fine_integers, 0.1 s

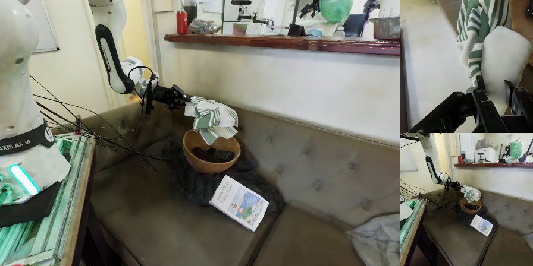R 495 349 69, 85 -45 -27, -12 33 -94, 26. Camera 254 -492 391, 29 82 -49, 94 -34 -1
49468,34917,6855,-8449,18568,-12239,2601

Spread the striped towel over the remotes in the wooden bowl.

49530,35271,1926,-8061,19132,-12231,14
